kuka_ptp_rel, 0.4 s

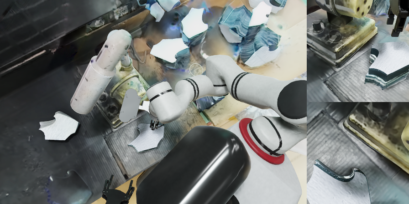R joints 42 121 -118 -109 -145 -119 219, 219 -78 97, 4 3 -100, 51 -86 0, 54. L joints 40 -116 80 120 106 90 -96, 150 166 106, 34 -62 -71, -87 -49 1, 63. Camera 149 5 893, 14 -15 -98, -73 -69 0

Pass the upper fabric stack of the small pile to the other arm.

R: PTP_REL {A1 2.55, A2 -0.24, A3 -1.88, A4 2.13, A5 2.00, A6 1.44, A7 3.21}
R: GRIP(53.8)
L: PTP_REL {A1 0.28, A2 3.33, A3 3.08, A4 -0.06, A5 -1.36, A6 -4.06, A7 -1.31}
